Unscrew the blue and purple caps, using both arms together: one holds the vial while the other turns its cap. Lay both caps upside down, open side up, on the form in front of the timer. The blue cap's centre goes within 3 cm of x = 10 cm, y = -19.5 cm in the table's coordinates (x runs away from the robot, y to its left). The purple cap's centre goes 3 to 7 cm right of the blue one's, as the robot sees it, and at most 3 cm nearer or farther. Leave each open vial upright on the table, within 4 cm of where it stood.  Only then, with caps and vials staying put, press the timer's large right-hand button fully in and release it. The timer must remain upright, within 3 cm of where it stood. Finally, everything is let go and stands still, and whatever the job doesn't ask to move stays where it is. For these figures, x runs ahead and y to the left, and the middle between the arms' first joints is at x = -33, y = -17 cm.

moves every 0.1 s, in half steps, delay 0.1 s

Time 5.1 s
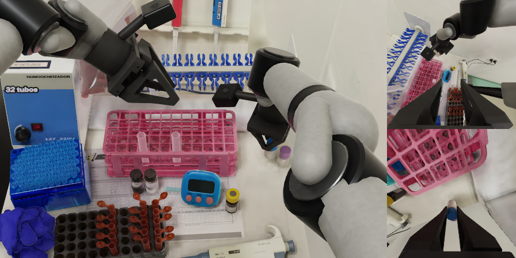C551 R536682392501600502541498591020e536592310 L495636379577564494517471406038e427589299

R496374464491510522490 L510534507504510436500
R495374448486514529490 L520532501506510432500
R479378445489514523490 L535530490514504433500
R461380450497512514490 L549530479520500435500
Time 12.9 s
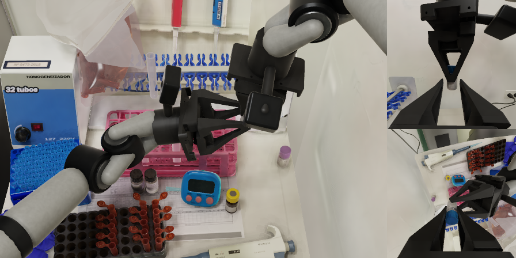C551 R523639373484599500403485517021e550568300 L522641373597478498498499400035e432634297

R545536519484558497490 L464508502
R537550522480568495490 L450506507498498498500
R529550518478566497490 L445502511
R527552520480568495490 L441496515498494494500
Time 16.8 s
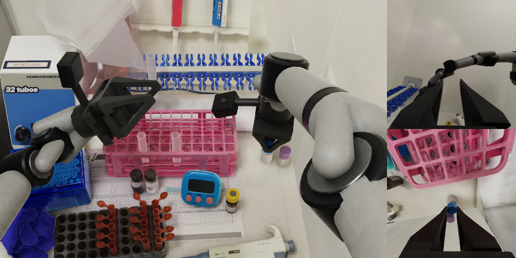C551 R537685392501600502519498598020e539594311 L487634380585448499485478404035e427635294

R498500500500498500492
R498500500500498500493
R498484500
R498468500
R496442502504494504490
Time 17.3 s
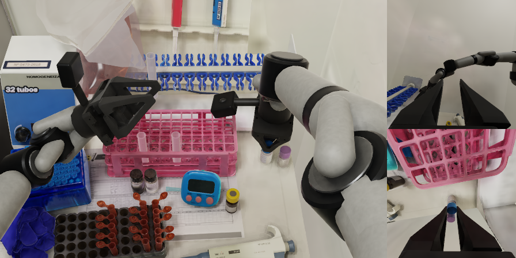C551 R536684392501600501518499598020e539592311 L487634380585448499485478404035e427635294

R494426504508488506490
R477420509517468519490
R459422514524450529490
R453428509526444534490
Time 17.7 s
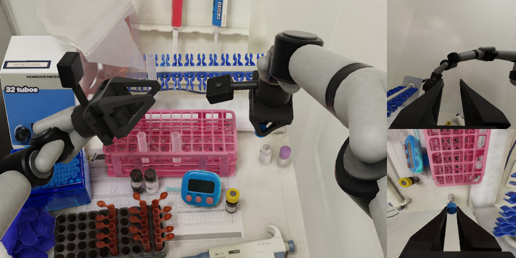C551 R531671392489599507500493600020e545582308 L487634380585448499485478404035e427635294

R455428509526444534490
R452428505526444534490
R446426503528444536490 Le502512496
R444428493530446536490 Le502512496
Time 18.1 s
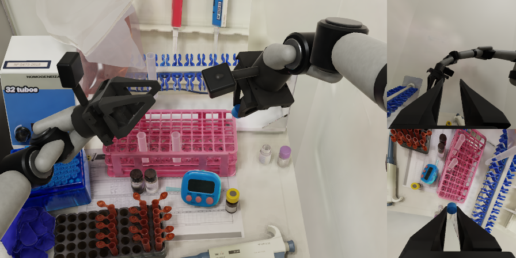C551 R519657392461591512463473589020e553578305 L486633380585447499485478404035e427635294

R449430487532448538490 L504504498
R445438473532450538490 L510508497
R444434467536452538490 L510502497
R442434461536454538490 L512498497
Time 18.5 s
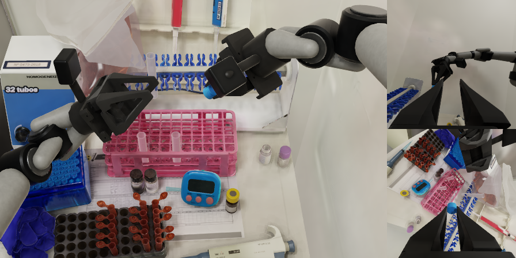C551 R507642388434574511445442560020e555579305 L486632380585447499485479403035e427635294

R442432461534458536490 L514494499
R452450469524468527490 L512496501
R457462476517474521490 L510494501
R478478491509488513490 L506496500
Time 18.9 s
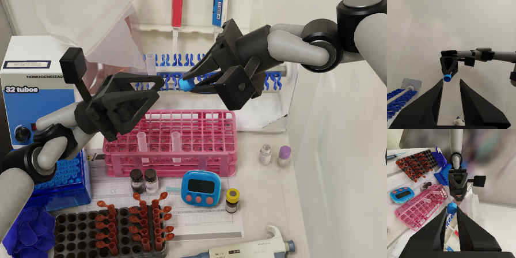C551 R498630380418557505447421531020e552579306 L488631380585447499485478404035e427635294

R492498498504496504490
R498504502
hold
hold
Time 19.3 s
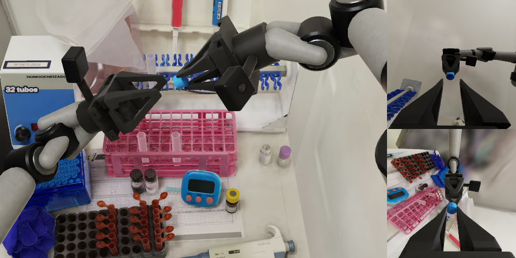C551 R496628380416554503448419527020e551580307 L489631380585447498485478404035e427635294

hold
hold
hold
hold
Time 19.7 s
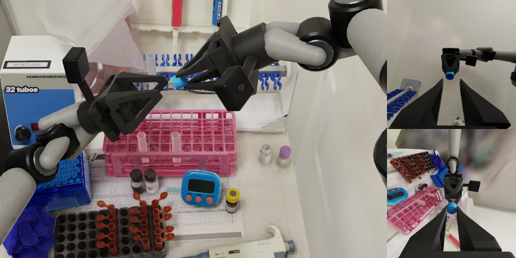C551 R496628380416554503449418527020e551580307 L489631380585447498485478404035e427636294

hold
L510496501
L518492501
L524488501
L526488501
L528490502
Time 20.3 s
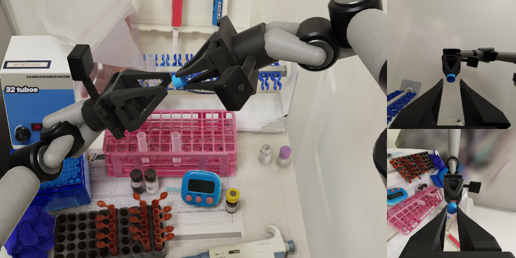C551 R496628380416554503449418527020e550580307 L492630380585447499486478404035e428636294

L526490499
L516490499502502500477
L508494498502502500477
L504496500502500502487
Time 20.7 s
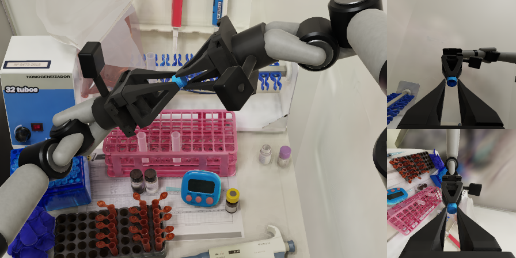C551 R496628380416554503449418527020e550580307 L496629380585447499485478404022e429636295

L504496500502500500493
L502498500502500500493
L502498500500500500493
L504496498
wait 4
R498500500500500500515
R500500500500502500515
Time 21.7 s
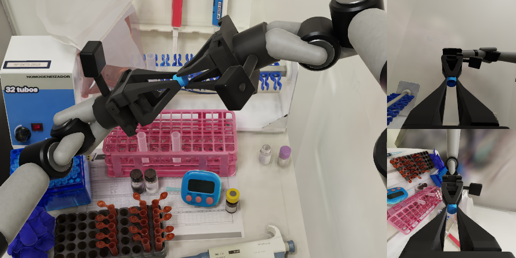C551 R496628380416554504449418526021e551580307 L496629380585447499485478404019e429636295

R500500500500500500512
L494502504
R506500502 L494502504
L496500502
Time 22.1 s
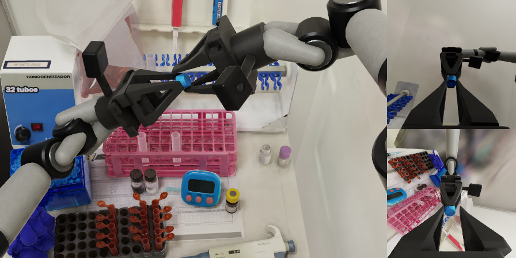C551 R495628380415553503449418526033e550580307 L497629380585448498484478404019e429636295

L496502502
L486514499504502508490
L474524495507506516490
R511514511494508494500 L485526483518514537504
R525528523489518487500 L499526476527518554500
